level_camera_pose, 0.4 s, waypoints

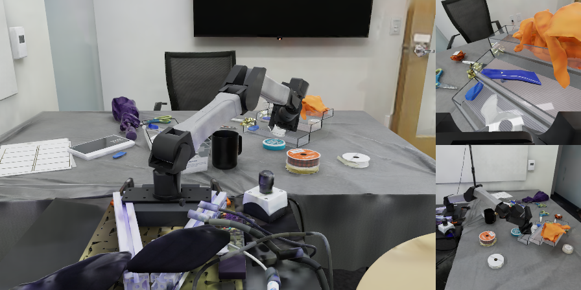R 222 429 1428, -6 47 88, 96 25 -8, 46. Camera 465, 0 32 95, 100 0 0
R556607607494547588596525492046

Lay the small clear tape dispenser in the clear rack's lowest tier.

R555607608494547588596525493027
